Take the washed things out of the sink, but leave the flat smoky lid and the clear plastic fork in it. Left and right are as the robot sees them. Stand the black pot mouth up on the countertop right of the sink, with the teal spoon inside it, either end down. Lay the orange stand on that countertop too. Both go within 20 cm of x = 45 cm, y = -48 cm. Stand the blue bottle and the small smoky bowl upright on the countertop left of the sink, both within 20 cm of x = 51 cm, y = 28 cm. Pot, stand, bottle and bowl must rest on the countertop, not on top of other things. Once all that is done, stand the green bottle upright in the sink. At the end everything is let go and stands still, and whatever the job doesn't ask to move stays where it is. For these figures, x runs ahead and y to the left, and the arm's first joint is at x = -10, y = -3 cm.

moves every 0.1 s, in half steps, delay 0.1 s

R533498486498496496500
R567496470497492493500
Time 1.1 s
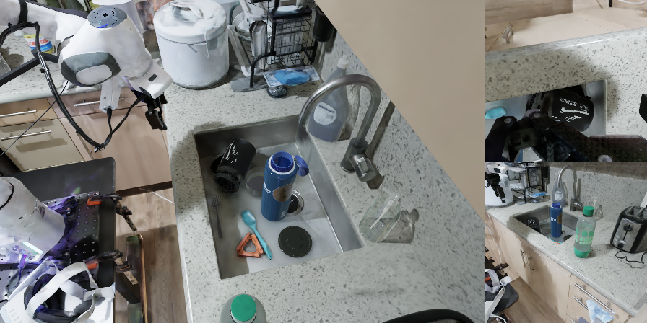C552 R444667419511597520489481598088e342557352

R618492448496488488500
R659488432494484484500
R684490424492482483500
R694492424490480482500
R696494428489480483500
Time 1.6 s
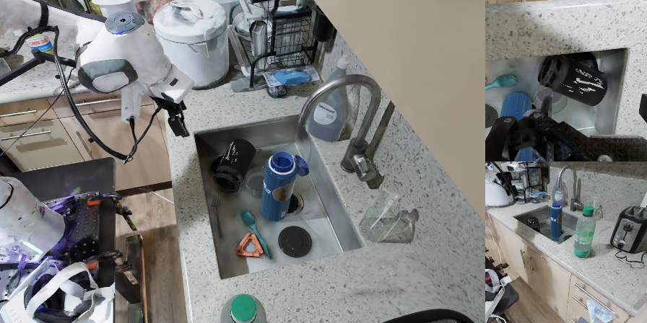C552 R463665409519596519481485597088e350557354

R695494432489478483500
R697494433489478483500
R697492433490478482500
R697494433490478482500
R694494434490480482500
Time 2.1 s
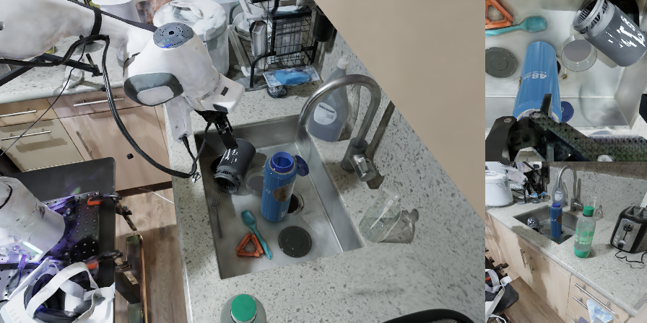C552 R499662394528595516467494594088e372560358

R665494448493482486500
R635496462496486488500
R590498483497490493500
R554498495501494496500
R531496501
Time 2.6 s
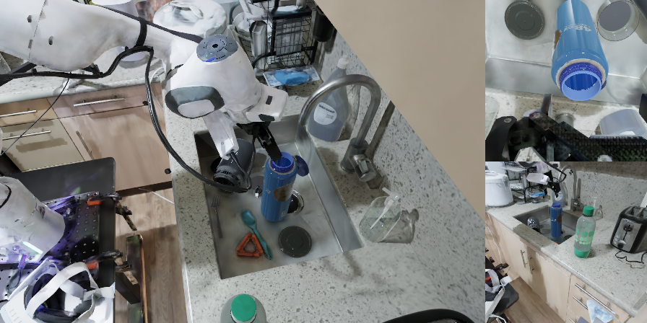C552 R520662386534593515461500592088e386565359

R516494501
R512494500
R510494499
R508498498
R507500497
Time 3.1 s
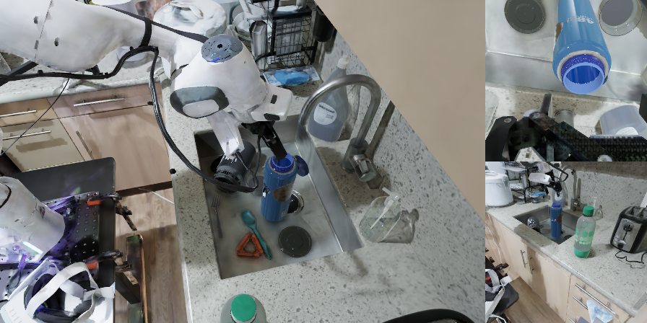C552 R522662387534593516460500592088e388566359

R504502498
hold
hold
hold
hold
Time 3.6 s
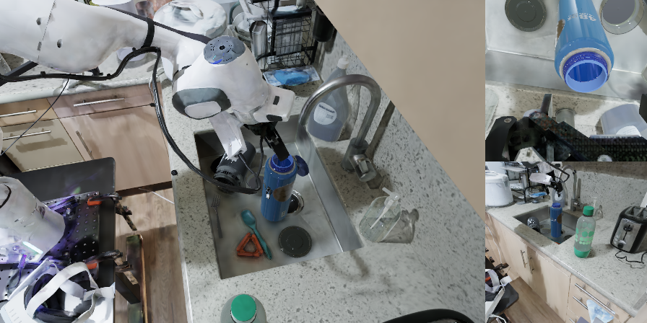C552 R523662386535593516460499591088e389567359

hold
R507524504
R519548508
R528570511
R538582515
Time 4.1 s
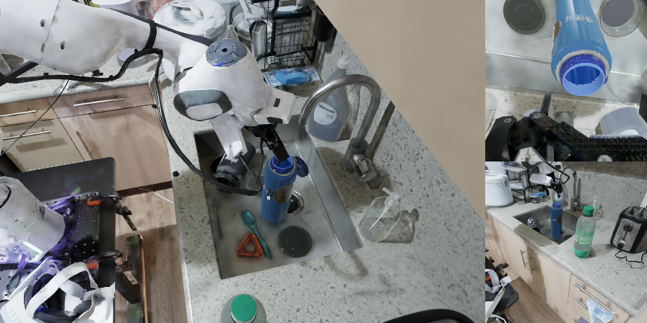C552 R523665387533593516459499591088e390567360

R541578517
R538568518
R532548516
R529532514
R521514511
